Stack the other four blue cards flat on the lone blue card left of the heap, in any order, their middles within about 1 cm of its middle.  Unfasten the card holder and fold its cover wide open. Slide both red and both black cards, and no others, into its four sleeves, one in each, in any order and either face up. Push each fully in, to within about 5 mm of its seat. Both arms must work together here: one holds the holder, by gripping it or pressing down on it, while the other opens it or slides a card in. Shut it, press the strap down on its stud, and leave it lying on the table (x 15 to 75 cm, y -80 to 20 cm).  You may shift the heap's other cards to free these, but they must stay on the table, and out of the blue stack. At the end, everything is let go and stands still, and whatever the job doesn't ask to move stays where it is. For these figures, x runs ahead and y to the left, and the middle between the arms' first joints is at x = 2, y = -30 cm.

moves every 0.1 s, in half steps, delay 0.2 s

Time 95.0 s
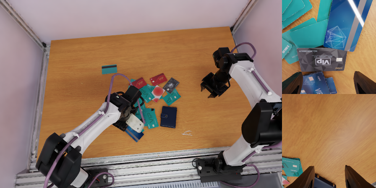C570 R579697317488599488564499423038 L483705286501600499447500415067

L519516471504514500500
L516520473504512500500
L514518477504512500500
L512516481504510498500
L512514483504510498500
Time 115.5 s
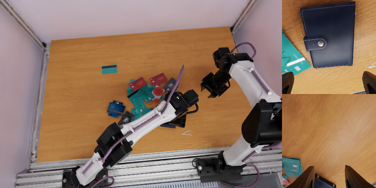C570 R579697317488599488564499423038 L532704286502600498597498477089

L508502499504486502500
L502500498504490502500
L502498498504494500500
L502498500506496501500
L502498500506496501500
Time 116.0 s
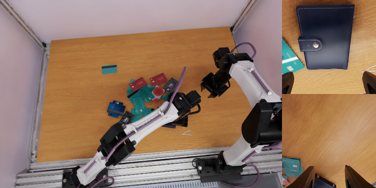C570 R579697317488599488564499423038 L534705286501600498599498483089

L502498500504496500500
hold
hold
hold
hold
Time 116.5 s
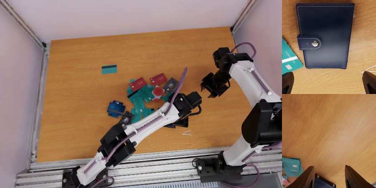C570 R579697317488599488564499423038 L534705285501600499599499485089

hold
L500496500
L502496502
L502494502
L502494502
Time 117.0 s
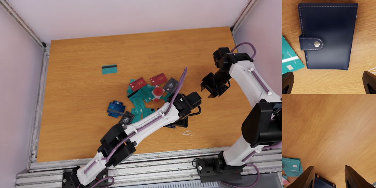C570 R579697317488599488564499423038 L533705285500600499599500485089

L502494502
L500512504502502498500
L498526504
L497536506502504500500
L501532508
L505524510502504496500
L503526508
